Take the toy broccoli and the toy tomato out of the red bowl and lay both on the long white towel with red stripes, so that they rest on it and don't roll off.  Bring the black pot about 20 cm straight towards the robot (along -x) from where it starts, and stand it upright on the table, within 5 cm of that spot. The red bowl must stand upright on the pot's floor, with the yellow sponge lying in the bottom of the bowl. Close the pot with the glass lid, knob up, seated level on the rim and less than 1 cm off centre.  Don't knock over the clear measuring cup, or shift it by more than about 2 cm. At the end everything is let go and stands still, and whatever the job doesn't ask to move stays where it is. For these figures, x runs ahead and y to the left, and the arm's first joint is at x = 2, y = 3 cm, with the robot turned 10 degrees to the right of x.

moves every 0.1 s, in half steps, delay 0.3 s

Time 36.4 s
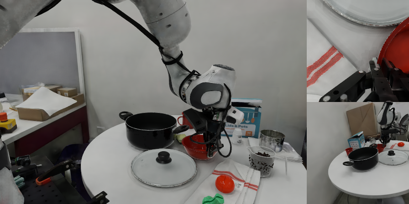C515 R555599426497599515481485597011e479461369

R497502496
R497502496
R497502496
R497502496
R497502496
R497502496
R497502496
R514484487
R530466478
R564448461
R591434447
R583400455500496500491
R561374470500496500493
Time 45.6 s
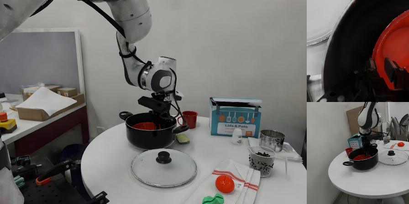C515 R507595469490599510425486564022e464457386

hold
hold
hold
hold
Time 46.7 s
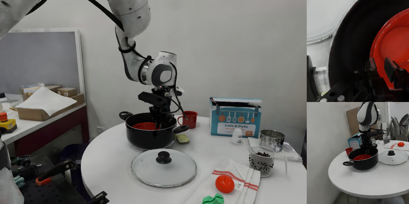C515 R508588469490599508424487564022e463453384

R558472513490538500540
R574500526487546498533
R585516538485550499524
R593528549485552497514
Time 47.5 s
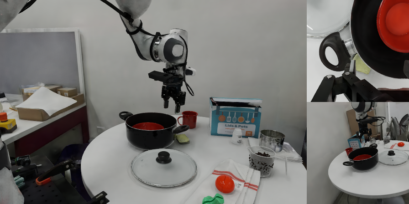C515 R523570469493600501447495585076e460451384

R583568547487542494500
R563588539493530495500
R545602532497518496500
R529586525500510498500
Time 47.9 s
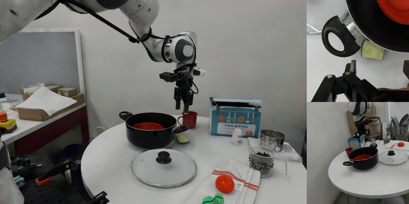C515 R535572472494600494469504595075e464465391

R520560518500506498500
R516534517
R513518514
R511514512
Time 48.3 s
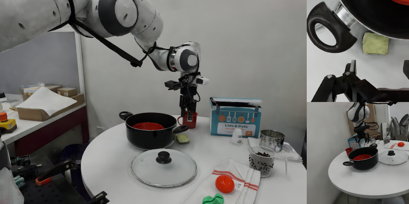C515 R540583475494599491477507597075e467478395

R510516508
R510518508
R507514507
R505506507
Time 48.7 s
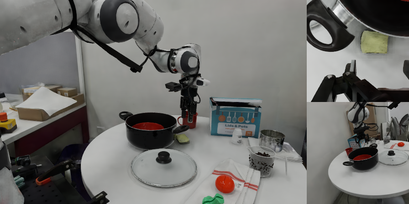C515 R540584476494599491477507597075e467482396

R503498505
R500494502
R500492500
R498496498
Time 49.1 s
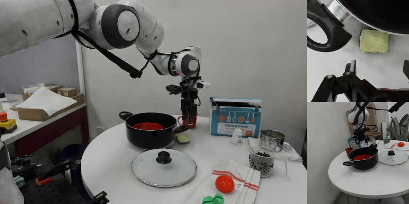C515 R541587476495599491478507597075e468486396

R497498496
R497498496
R497498496
R497498496
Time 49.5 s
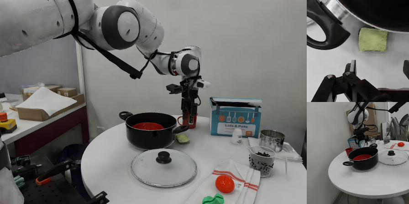C515 R542586477495600492479507597075e468486396

R497498496
R497498496
R497498496
R497498496
R497498496
R497498496
R498498498
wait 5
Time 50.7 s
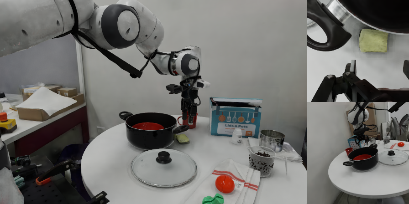C515 R541586476495599491479507597075e468486396

hold
R500524500
R500548500
R500572498
R502584502
R507574505
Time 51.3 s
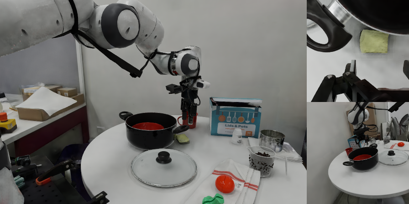C515 R541586476494599491479508597075e468486396

R507568507
R512558508505500497500e504546501
R512550510505500495500
R514540511505500497500
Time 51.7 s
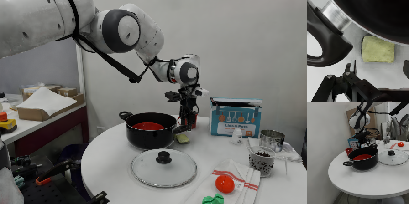C515 R539596474493599490479508597075e468489396

R512536510
R513534512
R514534511
R515534513
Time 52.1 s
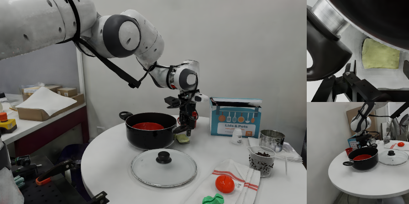C515 R539601474493599490479508597075e468492397

R515536513
R515536513
R515530513505500495500
R515524513505500495500
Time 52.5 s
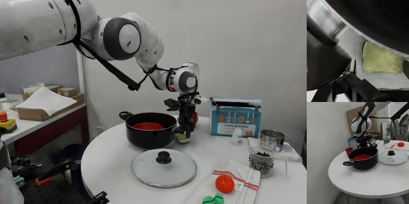C515 R539604473493599490479508597075e468493397

R514518511
R514514511
R512514510
R512514510
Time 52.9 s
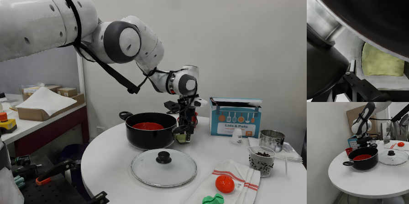C515 R539607474494599491479508597075e468495397

R512514510
R510510508
R507506507
R505502503
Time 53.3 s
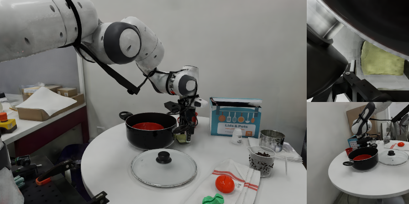C515 R539607474495600492479507597075e468496397

hold
hold
hold
R497498496
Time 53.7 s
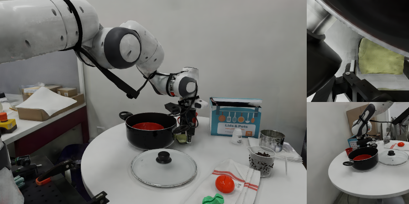C515 R540609475496600493479506598075e468499397

R497498496
R497498496
R495498497
R495498497
R495498497
R495498497
R495498497
R495498497
R496498499
R498498498
R498496500
R498496500
R498496500498500502460
R498498498498500502460
R498498498498500502460
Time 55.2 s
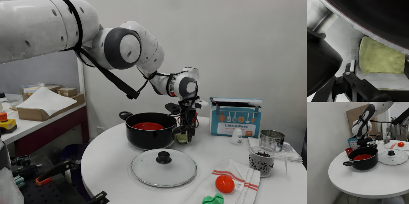C515 R541609475496600493479506598075e468499397

R500500500500500500460
R502502500500500500460
R502504500500500500460
R502504500500500500460
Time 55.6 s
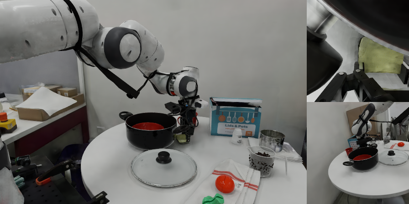C515 R540608475495600492479506598051e468499397

R502504500500500500460
R502504500
R502504500
R502504500
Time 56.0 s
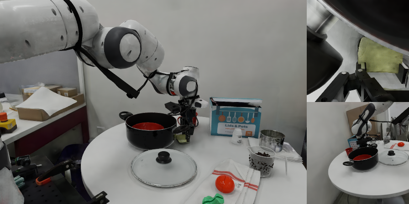C515 R540608475495600492479507598048e468499397

R502504500
R502504502
R502504502
R500504502
R500504502
R518486509505500495490
R534468516509500492490
R538436519510500490490
R536408519509498492490
R523380514505498495490
R510362508500498500490
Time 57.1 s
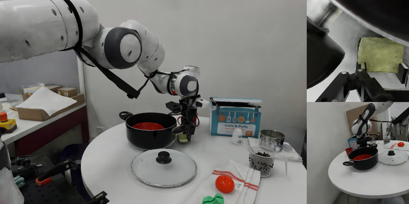C515 R542607475496600493480506598048e469498396

R496352501
R489350494493496505490
R470370492495504505490
R451390491495510503490
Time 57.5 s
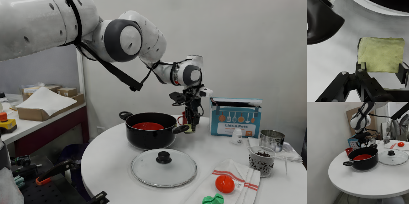C515 R547593478499600497481503598048e469493396

R425426490496526501490
R399454485496540501490
R382474483498550498490
R377482475499554496490
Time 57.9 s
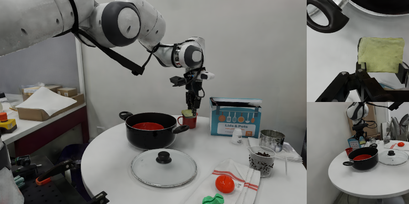C515 R546576479497600496483504598048e468483395

R374486470501556496490
R373484464501558494490
R372482460501558494490
R374480460501558494490
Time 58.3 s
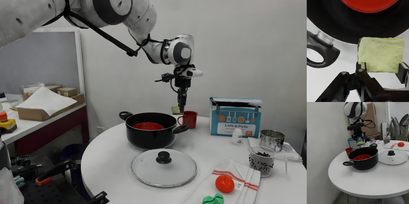C515 R532574482496600496504504600048e462470396

R374480460503558493490
R376482461505558493490
R395496462505550495490
R411508465503542495490
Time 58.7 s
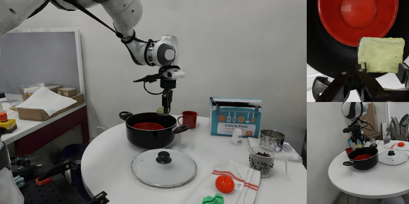C515 R515575482497600497531503595048e453458396

R444506466503528495490
R471498469503518495490
R487488474504510497490
R494480479504508497490
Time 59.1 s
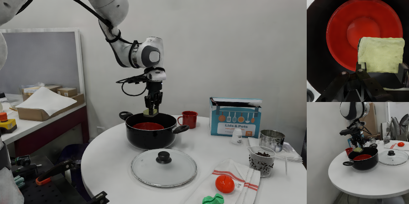C515 R501577480498600499551502586048e445451395

R492476481504506497490
R491478484504506497490
R486482482
R486492482
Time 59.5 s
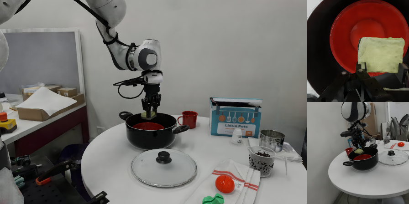C515 R500579479499600499555501584048e444450395

R489502484
R494508491
R499510496
R502506502
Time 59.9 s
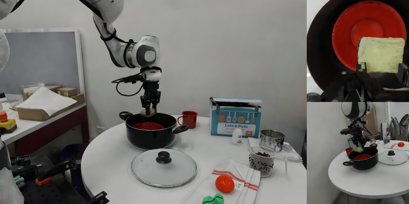C515 R499575478500600501557499582048e442447394

R505504505
R505502507
R504502507
R504502507
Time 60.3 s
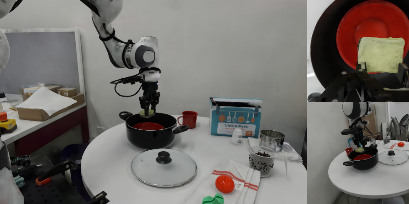C515 R498576476500600500557500582048e442446393

R504502507
R503502505
R503504505
R503504504
R502506502
R500504502
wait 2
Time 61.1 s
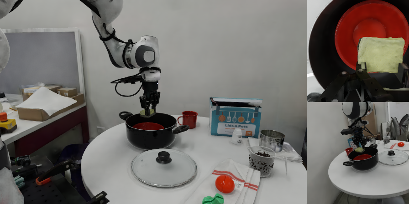C515 R498576477500600500557499582048e442446393

hold
hold
hold
R495526497
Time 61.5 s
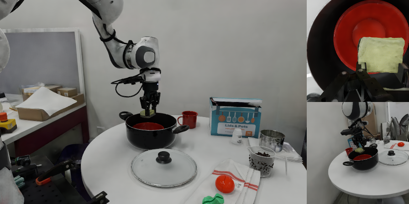C515 R498577477501600500557499582048e442448394

R493554495
R493582495
R496598501
R499596504
R502586508
R504570511
R505556513
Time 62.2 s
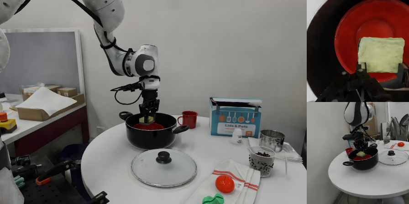C515 R497587475500600498557501582048e443452397

R505540513
R504532511
R504526509
R504524509
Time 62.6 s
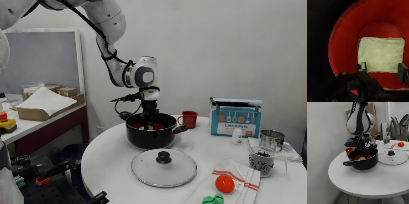C515 R497598475500600498557502582047e445458400

R504522509
R504522509
R504522507
R504520507
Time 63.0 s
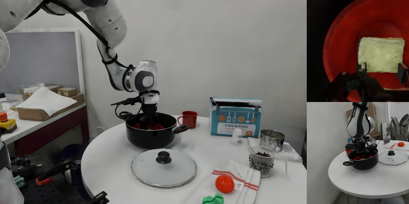C515 R497601475500600498557501582047e445461402

R504514507
R502508508
R502504508
R502502508
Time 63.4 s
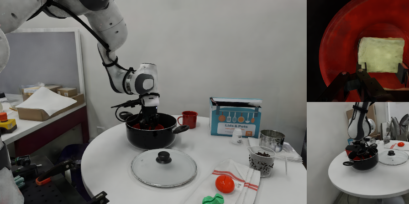C515 R497604475501600498557501582047e446463403

R502502508
R501502506
R503502504502498502525
R502502502502498502525
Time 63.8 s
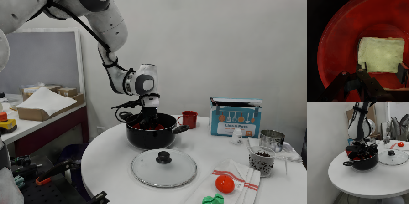C515 R497605476501600498557501582047e446464403

R502500500500498502525
R500500502500498500519
R498500500500498500509
hold
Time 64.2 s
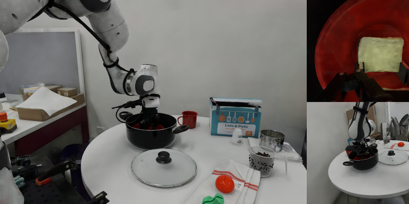C515 R497605476500600500557500582058e447464403

hold
hold
hold
hold
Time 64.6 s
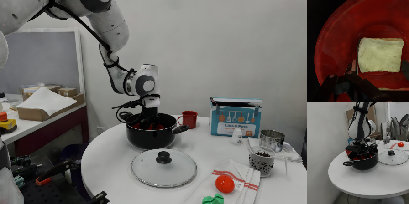C515 R497605477500600500557500582071e447464402

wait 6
R500474500
R500448500
R500404500
R499364496
R496340478
R492330461
R495366425495500503500
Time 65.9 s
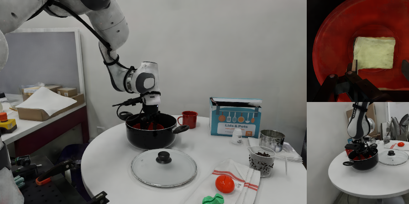C515 R498600479501600502556498583071e446461401

R500406398494500501500
R503442381492500502500
R504470375494500501500
R508482376
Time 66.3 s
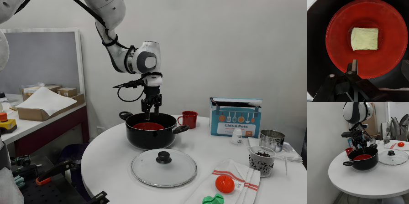C515 R500579478501600503557497582071e444449395

R510486378
R511486380
R511484382
R510482384
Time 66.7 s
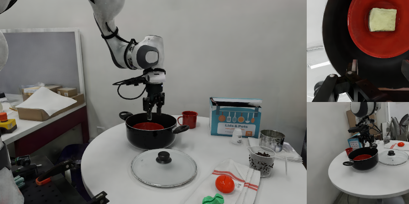C515 R503576463500600500557500582071e443441388

R510486386
R508490386
R508494388
R507504391
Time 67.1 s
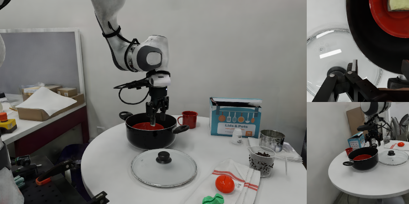C515 R507577448500600500557500582071e444437382

R506514395
R505518403
R501534420
R498546437
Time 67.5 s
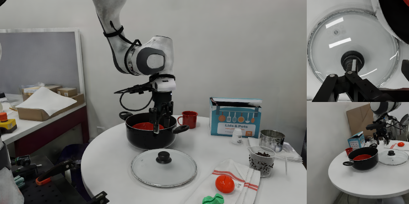C515 R510578433500600500557500582071e445434377

R494536460
R494546481
R495548493
R496550499
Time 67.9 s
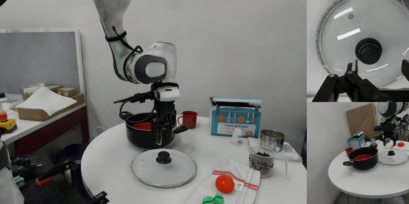C515 R511584421500600500557500582071e448434375

R498542498
R500538500
R503530504
R503526505
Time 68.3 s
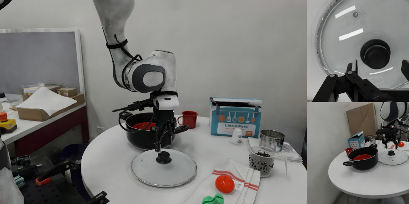C515 R511590419501600500557500582071e450437377

R503524505
R503522505
R505522505
R505522505
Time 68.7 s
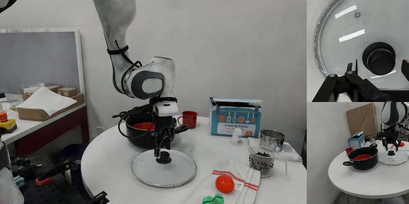C515 R510595418501600499557500582071e452439379

R503518505
R503512505
R503506505
R503502505
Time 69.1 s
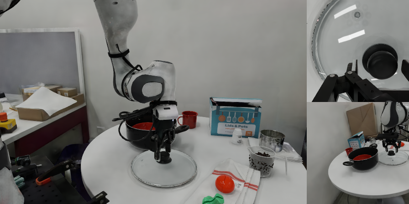C515 R510598418501600499557500582071e454441380

R503500505
hold
hold
hold
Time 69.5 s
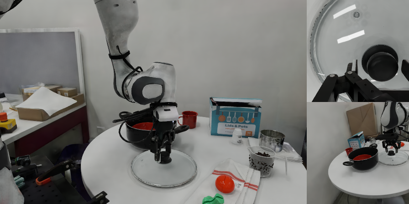C515 R511599419501600500557500582071e454442381

hold
hold
hold
hold
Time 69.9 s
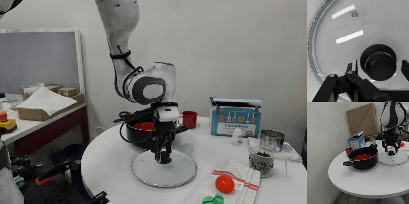C515 R511599419500600500557500582071e455442380

hold
R498500498498500500460
R498500498498500500460
R498500498498500500460
R500500498498500500460
R500500498498500500460
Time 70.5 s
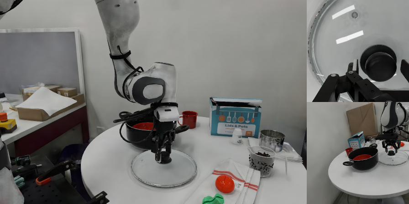C515 R511599419500600500557500582064e455442380

R498500498498500500460
R498500498498500500460
R498500498498500500460
hold
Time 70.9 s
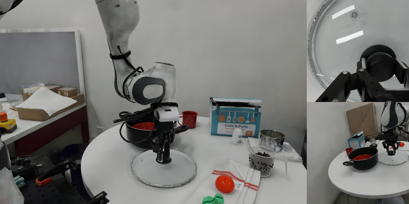C515 R511599419500600500557500582046e455442380

hold
hold
hold
hold
